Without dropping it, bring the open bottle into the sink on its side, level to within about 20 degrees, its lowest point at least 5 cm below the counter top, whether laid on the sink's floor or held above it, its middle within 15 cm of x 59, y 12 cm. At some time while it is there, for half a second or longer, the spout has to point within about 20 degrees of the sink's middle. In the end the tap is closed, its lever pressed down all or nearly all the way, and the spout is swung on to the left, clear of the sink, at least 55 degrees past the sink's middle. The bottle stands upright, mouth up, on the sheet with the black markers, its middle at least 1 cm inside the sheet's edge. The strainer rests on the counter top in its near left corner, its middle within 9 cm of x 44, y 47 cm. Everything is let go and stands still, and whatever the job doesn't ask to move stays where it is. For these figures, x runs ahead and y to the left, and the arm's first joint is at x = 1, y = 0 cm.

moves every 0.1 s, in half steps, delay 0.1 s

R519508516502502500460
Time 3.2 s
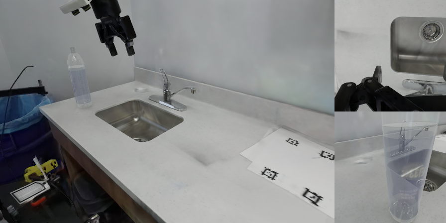C525 R468530402524597507426514565083e383462300

R541514531504504503460
R560522547504506503460
R577524556505508503460
R585524564505510503460
R589522567505512503460
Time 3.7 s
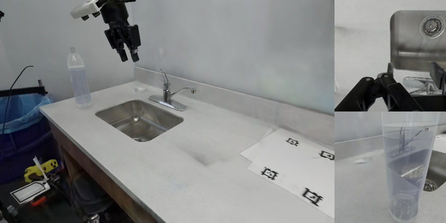C525 R475534407523597509427512567043e388461306

R588520568505512505460
R588520568505510505467
R586518568507510505476
R586518570507510504486
R586518570507512504495
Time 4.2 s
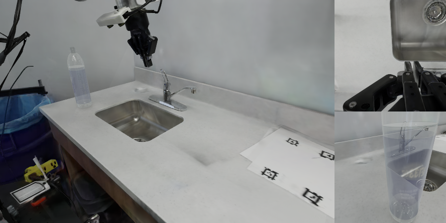C525 R489539417522597510430509570000e399460318

R584518570507512505500
R584520570509512506500
R586520570509510506500
R588520570509510504500
R588520570507510504500
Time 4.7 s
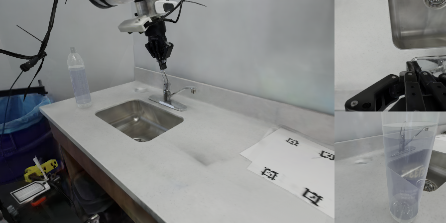C525 R501544427520597512433505574000e410463329

R588520570507510504500
R588518570507510504500
R588518570509512504500
R588518570509512504500
R590520571509512506500
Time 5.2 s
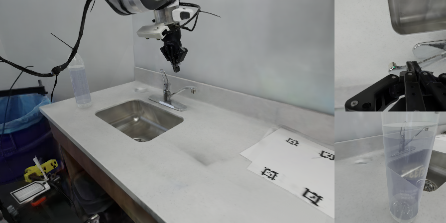C525 R514549437519597514437501577000e421469339

R590520571509510506500
R588522570507510505500
R586522568507510505500
R583528565505510505500
R579532563505510507500
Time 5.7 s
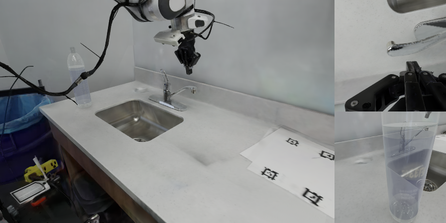C525 R528554447519597518440497580000e432478349

R571546555505510507500
R562558549505508505500
R544570533503508505500
R528576522503506505500
R508566502507514507500
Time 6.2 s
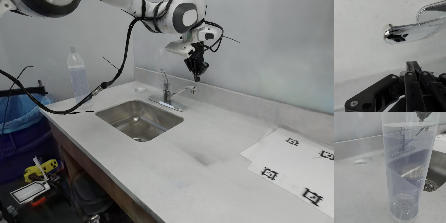C525 R536566453517597518443495582000e440488356

R491554484508522510500
R469530463511534514500
R450510445513542519500
R429492435512546523500
R416480428512548523500
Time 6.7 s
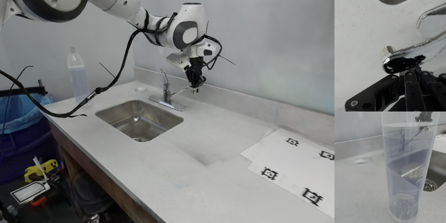C525 R532576450512597520460486590000e440487355

R404478428511548525500
R397482431511550525500
R392486438511550525500
R389492443511550525500
R387494453511550525500
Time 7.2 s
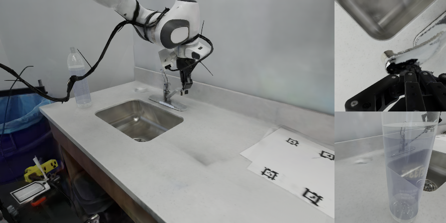C525 R518574442504597525490476597000e432477347

R383492463511550525500
R383492473511550525500
R383490481513550525500
R390490488511546525500
R402490493510542522500
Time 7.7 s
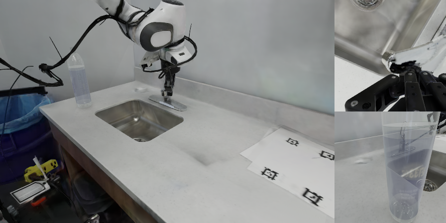C525 R501575439498595531522470593000e424470341

R415488495509536518500
R438488496508526512500
R447488498506522509500
R455488499506520509500
R457488502506518509500
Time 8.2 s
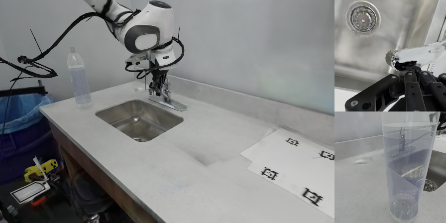C525 R491575439495594535539470587000e419467338

R458488504505516507500
R460488504505514507500
R462488505505514507500
R462488505505514507500
R467488504505514507500
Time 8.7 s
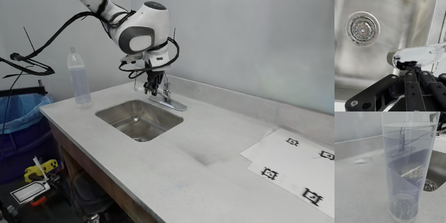C525 R487575440494593536546470583000e417466337

R471486500505510505500
R478486500504508503500
R482486498504506503500
R482486498
R484486499
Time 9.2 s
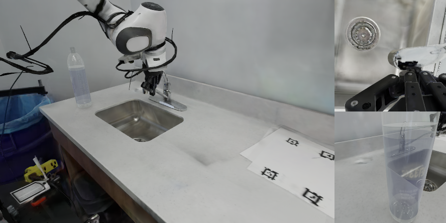C525 R485575441494593537550470582000e416466337

R486488499
R490490500
R494494501
hold
hold
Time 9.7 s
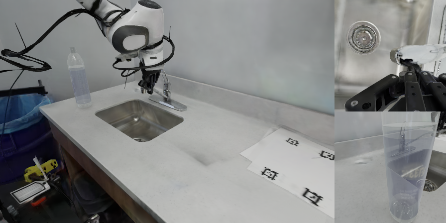C525 R483573440494592539551470580000e415465335

R504502501
R504502501
R498474489505502505500
R494444476510504512500
R475416462516508522540
R455396448519508528540
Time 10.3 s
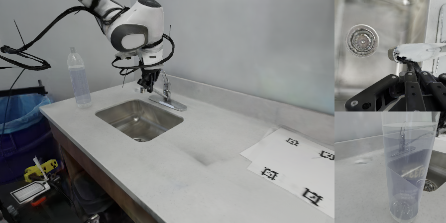C525 R482569440492590543556469577002e412464332

R432410452520506531540
R416434459519504528540
R408466470518502524540
R405488477516502522540
R403500487515502519540
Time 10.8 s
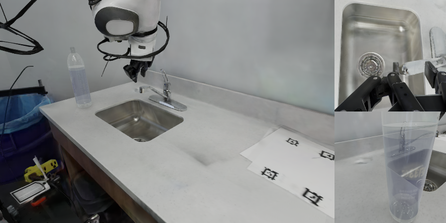C525 R468556436480581555567470568047e404461322

R404504491515502519536
R407502494515502517528
R411500497515502515518
R413500497516504513510
R415498497516504513500
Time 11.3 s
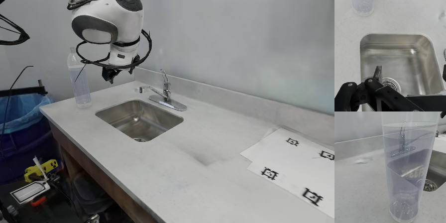C525 R449557437471572563574475562083e398460316

R415498497516504513500
R417498498516506513500
R419498498516506511500
R418498500516506511500
R416498500516506511500
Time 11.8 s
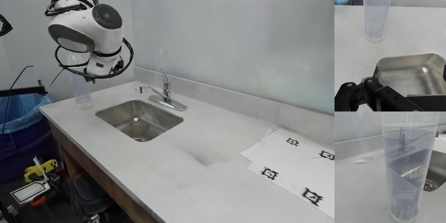C525 R432557438466562571580480556083e393460311

R416498502516506513500
R418500504516506513500
R419502506518506514500
R422506513519508516500
R425512518519508516500
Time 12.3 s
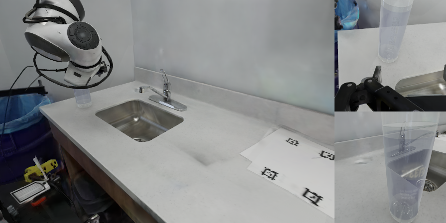C525 R415558440463550578586486550083e390460307

R433524528521510518500
R440532537520510520500
R456544548520508520500
R469548553519504518500
R485548556517504516500
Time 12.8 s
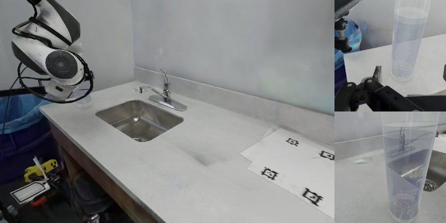C525 R402563444464535586591493541083e391460311

R497536548512502511500
R501528547513502509500
R503518547513500507500
R503514545513502505500
R506514544511502504500
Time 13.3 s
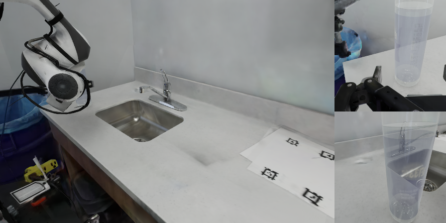C525 R400569448463529589592499539083e396460320

R506516542511502504500
R504514540511500504500
R504514540512500502500
R507514538510500502500
R509510534508500500500
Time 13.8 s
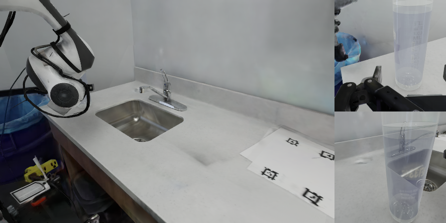C525 R399571450464524590593501537083e398461326

R510504531508500500500
R511500527507500497500
R509498524507498497500
R509498524507498497500
R510498522507498497500
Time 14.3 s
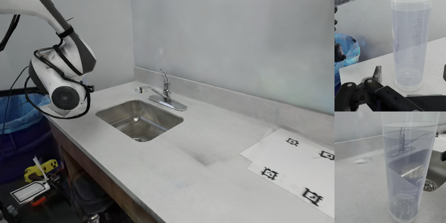C525 R399572452464523590593501537083e400461328

R510500520507498497500
R509504514
R509504508
R506502501
R500500498
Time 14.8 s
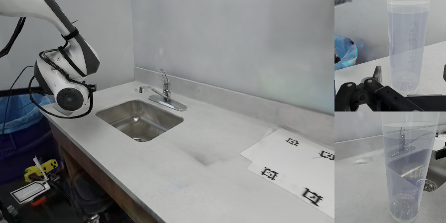C525 R401572455464521591593499537083e401462331

R497496495
R497496495
R497496495
R497496495
R497496495
R497496495
R497494495
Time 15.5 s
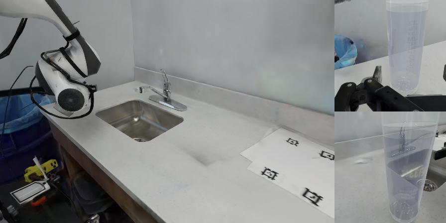C525 R400573455464521591593499537083e401462331

R499494496
R499494496
R499496496
R499498496
R499500496
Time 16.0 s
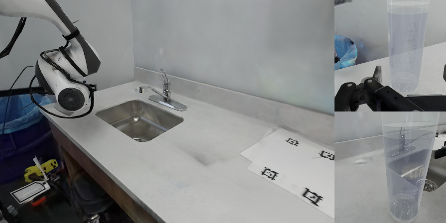C525 R400572455463521591593498538083e401462331

R499502496
R499502496
hold
hold
hold
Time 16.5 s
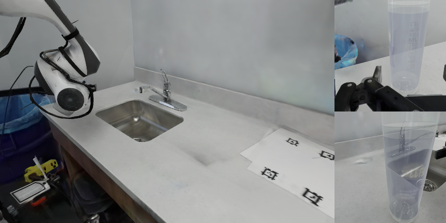C525 R400572454463521591593499538083e401462331

hold
hold
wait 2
R491506523
R483510544
R474516568498502502500
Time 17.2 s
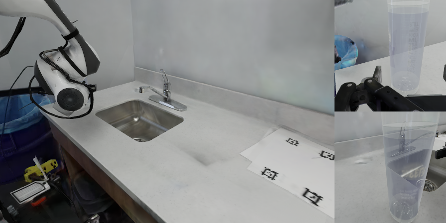C525 R400571454463521591593499538083e401462332

R468524588
R467534595
R472540592
R480542582
R486540573
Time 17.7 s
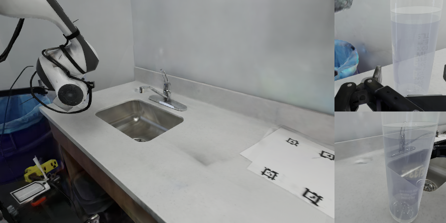C525 R394572465462520590592502538083e402464338

R490538563497504495500
R491534555499504494500
R491530545499504494500
R492530541499504494500
R492530539497504493500
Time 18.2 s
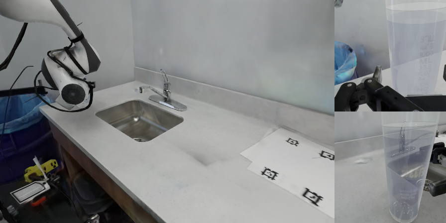C525 R393573471462520590592502538083e404466344

R492528539497504493500
R490528541499502494500
R491526537499502494500
R494528531499504494500
R497526526499504494500
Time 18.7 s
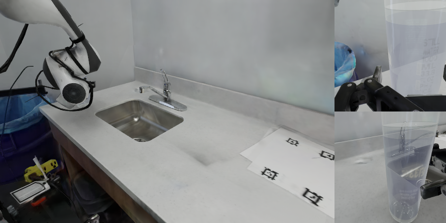C525 R392574474462520590592503539083e405467346

R498526522497504493500
R498524520497504493500
R498522520499504494500
R497520518
R497516514
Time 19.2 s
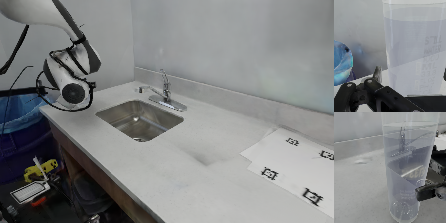C525 R391576476464521591593501537083e405468348

R500512508
R501504504
hold
R500494498
R501494496
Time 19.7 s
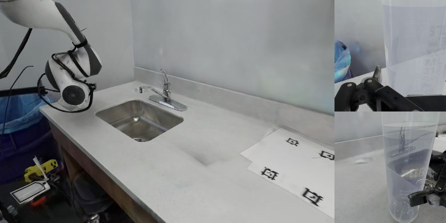C525 R391578478464522591593500537083e406470350

R501494494
R501494494
R501494494500500500460
R501494494500500500460
R501494494500500500460
R499494494500500500460
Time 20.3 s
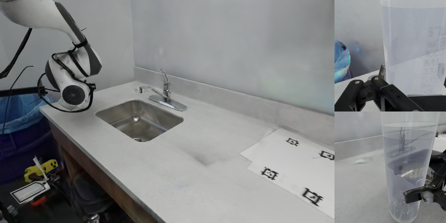C525 R391578478464522591593500537065e406469350

R499496496500500500460
R499496496500500500460
R499496496500500500460
R499496496
R499496496
R499496496
R498496498
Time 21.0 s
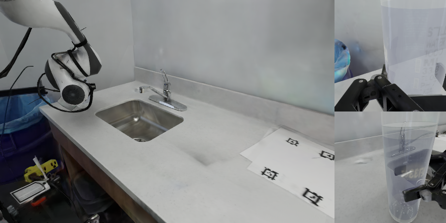C525 R391578477464522591593500537065e405469349

R502464490
R505432485
R526414471491498494490
R544398462482496490490
R561406457473496484490
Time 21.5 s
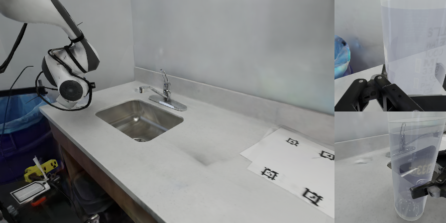C525 R394575473465530589593499537065e403466343

R576418456469496480490
R580440455465498479490
R582458457463498478490
R580470459463498478490
R579474461465498479490
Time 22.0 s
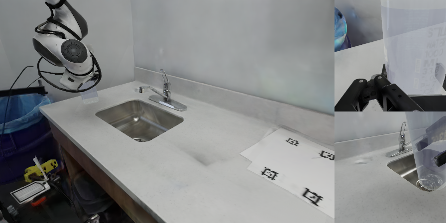C525 R408569462470557576591493541065e398462330

R579476461466500477490
R580476459468500477490
R578476456468500475490
R576476454470502476490
R577478450470502476490
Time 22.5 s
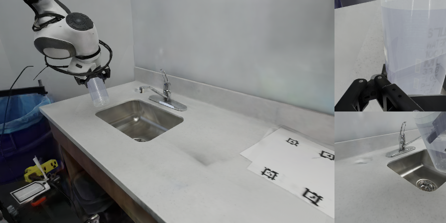C525 R422569452481578560588487545065e397460324

R576478448472502474490
R572484445471502472490
R569488442469500471490
R565498441467498469490
R562504443466496467490
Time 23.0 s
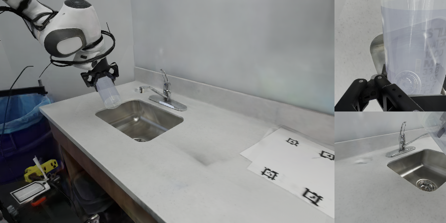C525 R436570441499590544584478549065e394460320

R545502460474498477490
R539506467476496477490
R534508472478494477490
R536510474476494475490
R530504483483498480490
